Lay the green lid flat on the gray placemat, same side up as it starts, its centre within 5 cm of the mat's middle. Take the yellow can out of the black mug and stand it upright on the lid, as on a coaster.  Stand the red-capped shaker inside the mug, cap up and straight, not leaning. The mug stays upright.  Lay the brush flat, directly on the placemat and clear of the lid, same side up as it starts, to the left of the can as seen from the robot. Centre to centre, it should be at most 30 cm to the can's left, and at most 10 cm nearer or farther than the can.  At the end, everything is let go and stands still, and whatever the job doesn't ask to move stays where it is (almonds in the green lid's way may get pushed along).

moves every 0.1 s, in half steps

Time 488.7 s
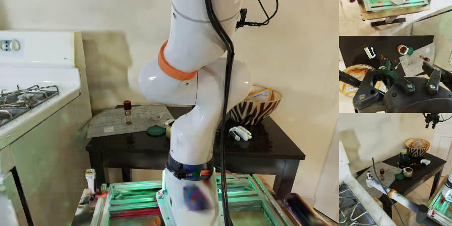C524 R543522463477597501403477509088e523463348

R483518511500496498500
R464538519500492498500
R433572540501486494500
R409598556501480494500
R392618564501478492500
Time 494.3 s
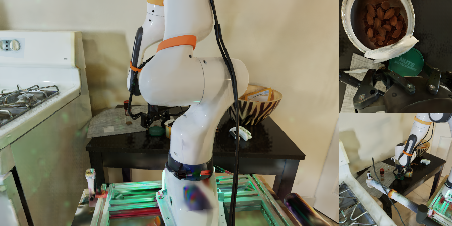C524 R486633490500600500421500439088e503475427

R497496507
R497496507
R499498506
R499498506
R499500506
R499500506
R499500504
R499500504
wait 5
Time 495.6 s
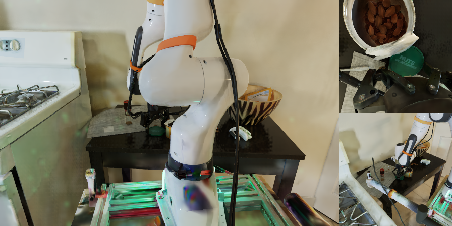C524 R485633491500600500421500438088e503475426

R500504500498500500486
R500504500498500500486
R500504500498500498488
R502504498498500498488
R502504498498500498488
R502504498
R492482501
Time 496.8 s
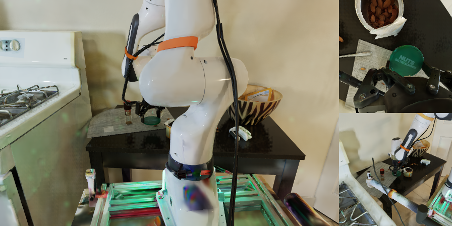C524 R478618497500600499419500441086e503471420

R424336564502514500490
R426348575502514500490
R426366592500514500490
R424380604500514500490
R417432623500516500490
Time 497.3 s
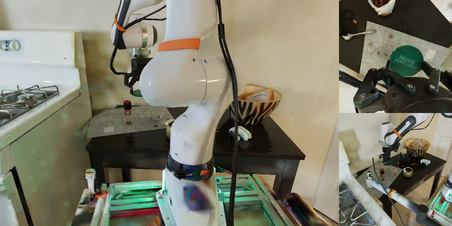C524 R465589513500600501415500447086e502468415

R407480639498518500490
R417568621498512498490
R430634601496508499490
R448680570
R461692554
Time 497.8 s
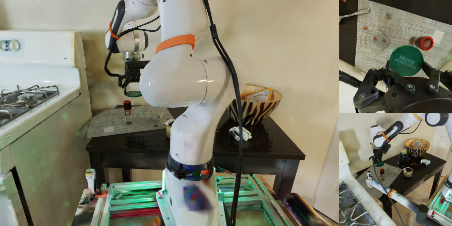C524 R455602529501600498412499452086e495482431

R468680543
R473662534506502501490
R476618528506502501490
R477584522506502501490
R479552519506502501490
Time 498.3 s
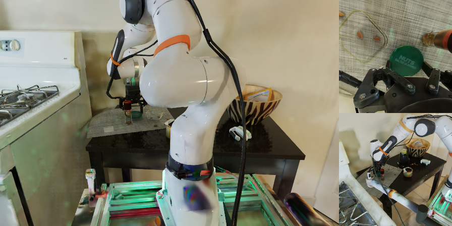C524 R454630531501600497412499453086e490497442

R481534519507502503490
R482518517507502503490
R484510514507502503490
R485506510506502501490
R485506510506502501490
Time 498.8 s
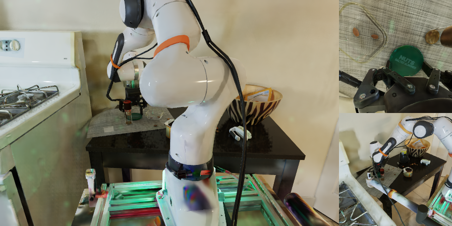C524 R453632532501600497412499453086e490500443

R487506508506502501490
R487506508506502501490
R489506506
R492506503
R496506501
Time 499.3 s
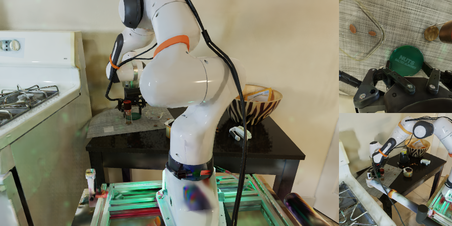C524 R451632534500600499412500453086e489500443

R500506500
R502506500
R504506499
R504506499
R502506500
R502506500
R502506500
R502506500
R502506500
R502506500500500500514
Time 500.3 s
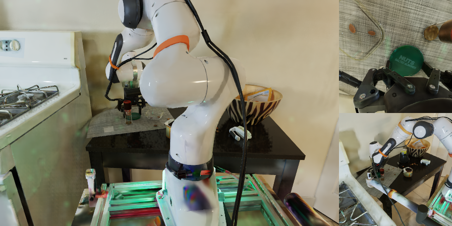C524 R451632534500600500412500453086e489500443

R502508500
R502508500
R504504499
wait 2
R504472497
R505446493
R517396489500504500500
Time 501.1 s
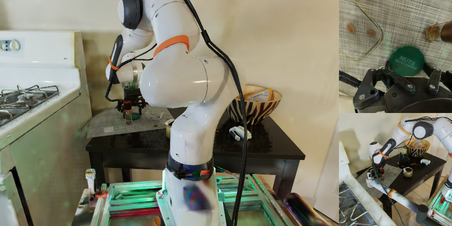C524 R451632534500600501411500454088e489499443

R528348486500508500500
R557312477498510500500
R584298465494512499500
R617312457492512499500
R639334453490514501500
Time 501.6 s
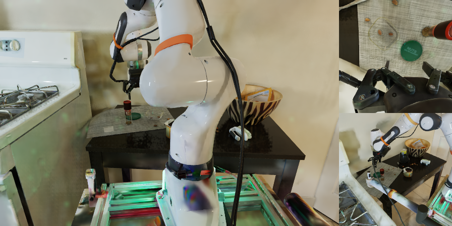C524 R462605538502600504408503460088e495486435

R659366451490512503500
R669392451491508505500
R675416450493504505500
R672432448493504507500
R670444447491502507500
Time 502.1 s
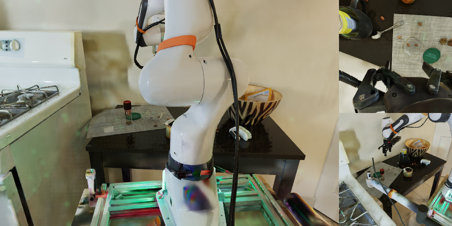C524 R496590538504600503405505469088e507475427

R666450447491500509500
R665454452493500509500
R663456454493500509500
R657464455493502509500
R649470458496502511500
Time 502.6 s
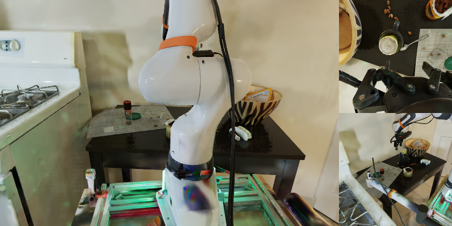C524 R532586535505600502404505474088e516473425

R604488463496502511500
R562504467496500511500
R516504473496496511500
R491502479496494511500
R484494484497494510500
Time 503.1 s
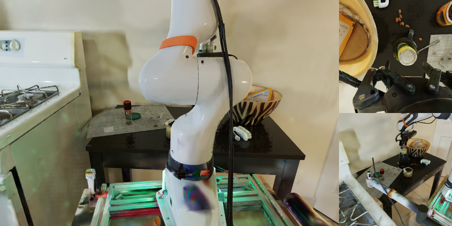C524 R545588532504600500403504477088e520473425

R484488486499494510500
R484486488499494510500
R484484488499494510500
R488484488499494508500
R492484485499496504500
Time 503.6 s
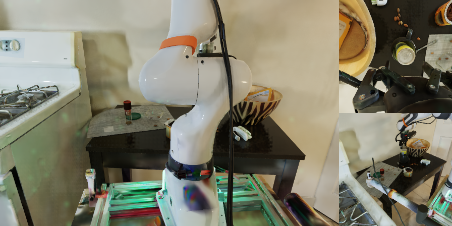C524 R544588532501600500403501475088e520473425

R494486485
R496492486
R497496490
R499502494
hold
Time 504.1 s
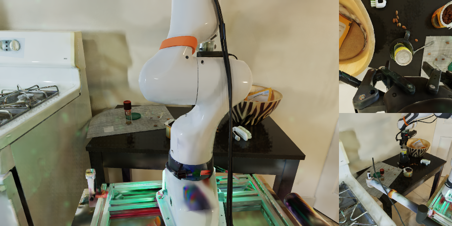C524 R543586530500600500403500475088e520472423

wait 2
R503500504
R503500504
R503500504
R503500504
R503500504
R503500504
R504522501
R504544501
R504564499
R505578503
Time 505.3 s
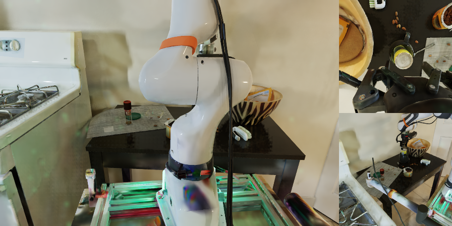C524 R543590529500600499403500475088e520473424

R503578506
R503572508
R501550510
R499530510
R499516510505500503460
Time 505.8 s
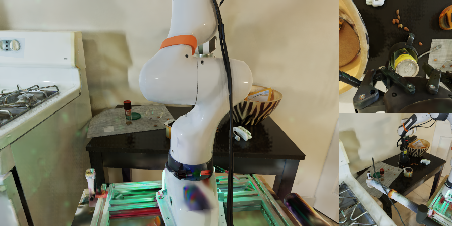C524 R544600528501600498403501475087e520476428

R497508510505500503460
R499508510505500503460
R499508510504500501460
R499508508502500502460
R499508506502500500460
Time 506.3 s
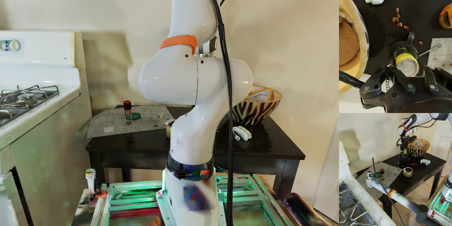C524 R544600529500600499403500475058e520476428

R498482502502500500460
R498456498502500500460
R497408494
R497358492
R496314488
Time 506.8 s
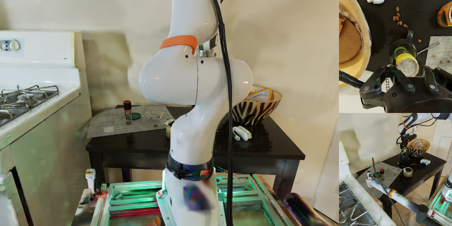C524 R543592531499600501403500475058e520473425

R497288482
R487288480
R473296480495502497490
R428342488495502495490
R388384496493504493490
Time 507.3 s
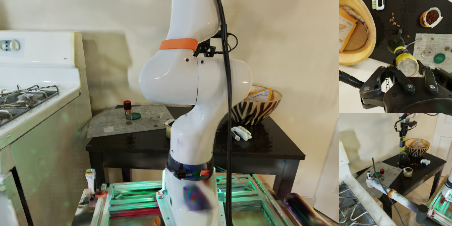C524 R536560531496600503404497472058e519466414

R356436499493506491490
R342472499493506491490
R344496497493506491490
R352508495493508491490
R358520499495508491490
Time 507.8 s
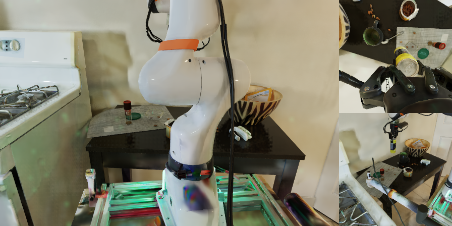C524 R503559531496600500404496471058e513466414

R361526502497508490490
R362534510501508490490
R363538514501508490490
R363548518501508490490
R366554522503508490490
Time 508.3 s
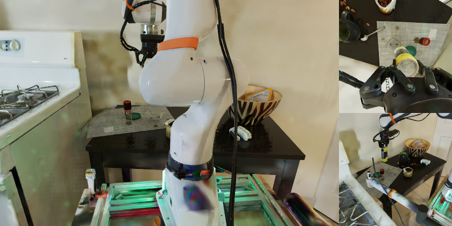C524 R473570530496600499404496472058e505470419

R376570524503508490490
R382584523503506490490
R410594523503506492490
R435600524503506492490
R469580525503506492490
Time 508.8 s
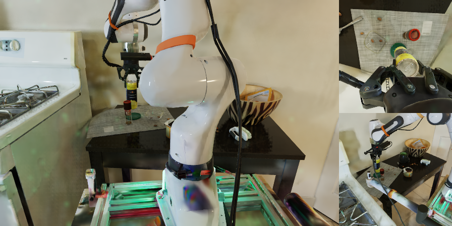C524 R452591530496600498404496472058e497478428

R491558524503506492490
R503534522505506491490
R505520519505506491490
R506512515505506491490
R506514513503506492490
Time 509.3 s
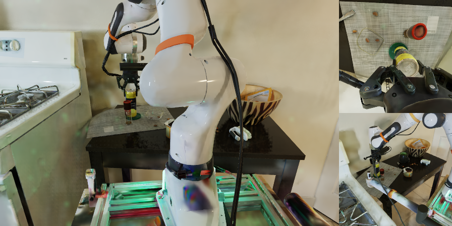C524 R450600531496600498404496473058e494483432

R506510513503506492490
R506510513503506492490
R506510513503506492490
R506510513503504492490
R506510511503504492490
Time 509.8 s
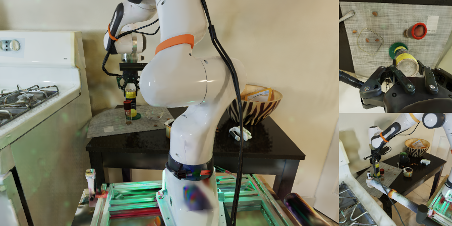C524 R450600532497600499404496473058e494483432

R508510511503504492490
R507510509501502494490
R509510507
R511510506
R511510504
R511510504
R511510504
R511510504
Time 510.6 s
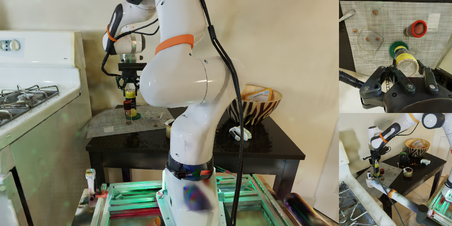C524 R450600533498600500403498474058e494484433

R510510503499502496530
R510510503499502496530
R510510503499502496530
R508506503499500496523
R504466497500500498514
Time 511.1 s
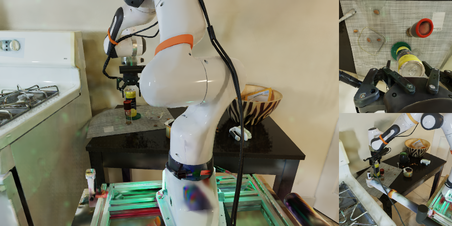C524 R451604533500600500403500475086e493485434

R501432492
R501396482
R505370467
R506374418496500499480
R506392372496500499480
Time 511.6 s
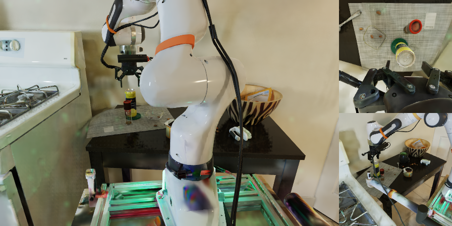C524 R450589533499600502403500475080e495480429

R505458344496500499482
R509516329493500497493
R513550365
R517564407
R516540443
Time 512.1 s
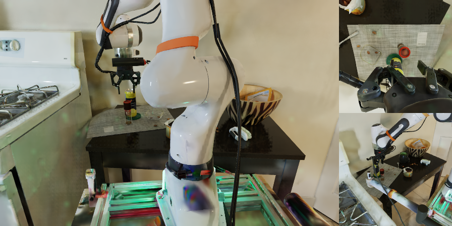C524 R449593514501600499403500475068e496472419

R515514463
R508496475
R507490479
R507488479
R507488479
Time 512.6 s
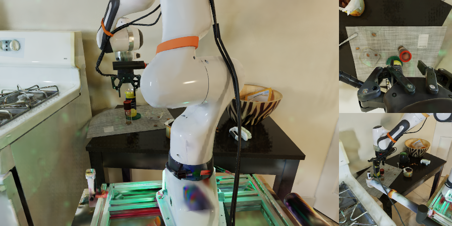C524 R450595513501600499403500475068e496472419

R507488479
R506488483
R502492488
R501496494
hold
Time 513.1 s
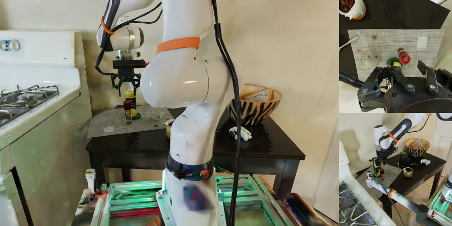C524 R451593510500600500403500475068e497470417

R500502502
R501504504
R499504504
R499502504
R499502504
R499502504
R499502504
R499502504
R499502504
R495526505
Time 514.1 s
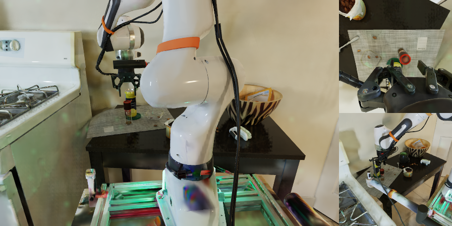C524 R451594510500600500403500475068e497470417

R493552505
R493568505
R494574503
R496554503
R496530503
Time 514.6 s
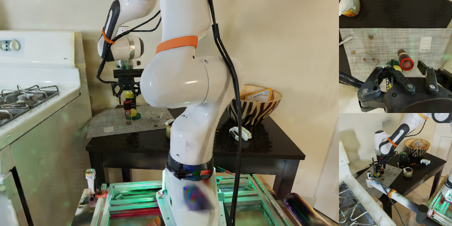C524 R450604510500600499403500475068e495474421

R496510503502500500460
R496498503502500500460
R498496502500500500460
R498496500500502500460
R500496500500502500460
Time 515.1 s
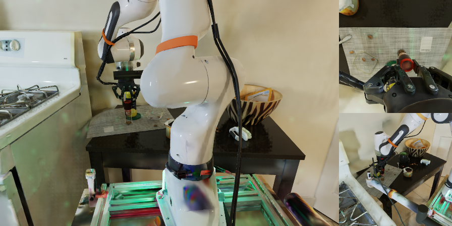C524 R450605511500600500403500475038e495474422

R500496500500500500461
R502476498500500500461
R503454495500500500461
R532426497
R563404499
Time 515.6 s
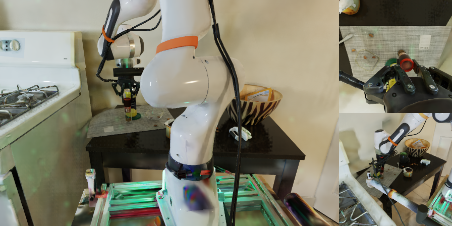C524 R450600512499600501403500475038e497473420

R608398504
R641400510
R661416509496496499490
R667428506494494501490
R662440503494494501490
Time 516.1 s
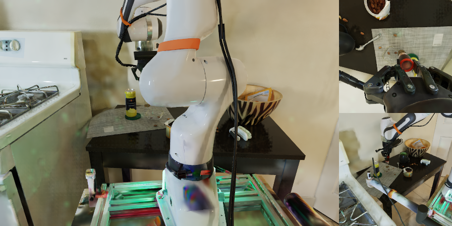C524 R476583519501600502403502477038e505467413

R658446503494494503490
R654450504494494503490
R652452504495494505490
R649454509495494505490
R647454513495494507490
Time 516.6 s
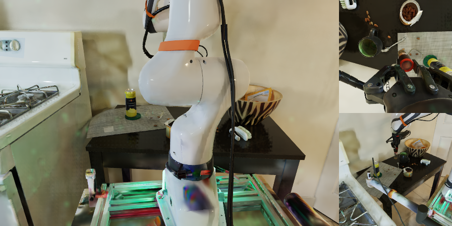C524 R509575523503600502403503477038e513465410

R646456519495494507490
R647460523495494507490
R641474526495494507490
R634488531495494507490
R595516527495494507490
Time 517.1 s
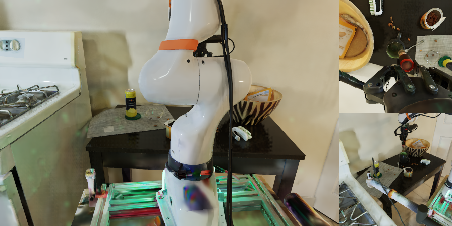C524 R539568527503600502403504478038e518465412

R560536524495494507490
R520534515495492507490
R500524514495492507490
R494510513497494507490
R494500511499494506490
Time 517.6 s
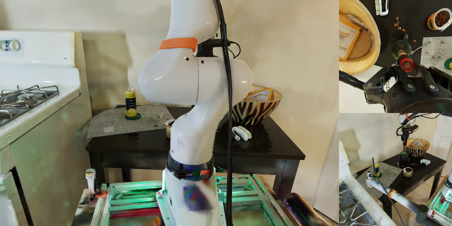C524 R545573528503600500403503477038e520468417

R493498507499494506490
R493498505499494506490
R494500503499496506490
hold
hold
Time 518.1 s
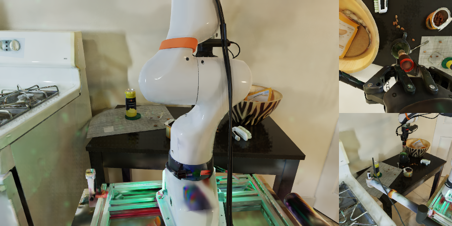C524 R543572529500600500403500475038e520468417

hold
hold
hold
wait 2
R498528500
R496558503
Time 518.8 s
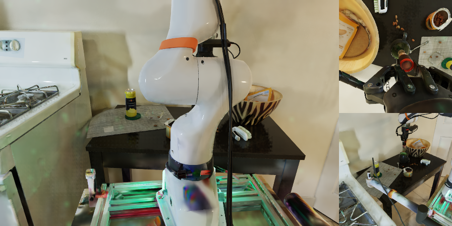C524 R543573529499600499403499475038e520469419

R499596504
R501624506
R501630506
R501624504
R498592502
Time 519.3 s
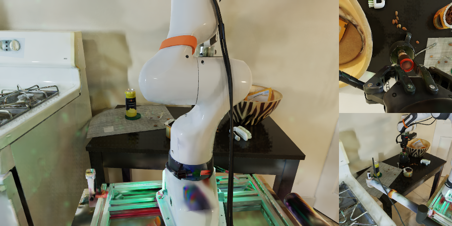C524 R544594529500600497403499475038e520474427

R496564503
R494544503
R494534503506498499490
R494522501506498499490
R494516501506500501490
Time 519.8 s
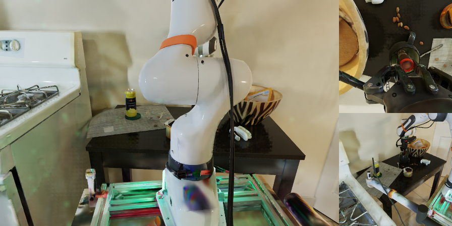C524 R544602530500600497403499475038e519477431

R494508501506500501490
R494506501506500501490
R494504501506500501490
R494504501506500501490
R496504499
